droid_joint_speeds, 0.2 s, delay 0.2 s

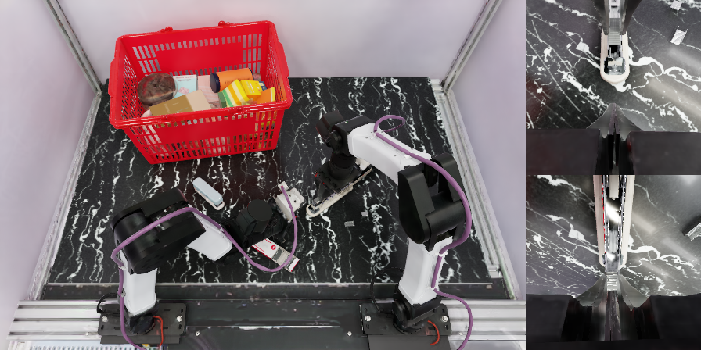R joints 24 109 80 -60 0 76, 304 -135 61, 1 1 -100, -80 -60 -2, 12. L joints -57 110 35 53 -2 -1, 252 -62 34, 54 -76 -36, -81 -58 0, 0. Camera -170 13 957, 51 1 -86, 0 -100 -1

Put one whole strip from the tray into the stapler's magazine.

[-0.01, 0.07, 0.01, -0.01, -0.01, -0.01, 0.91, 0.00, 0.00, 0.00, 0.00, 0.00, 0.00, 1.00]
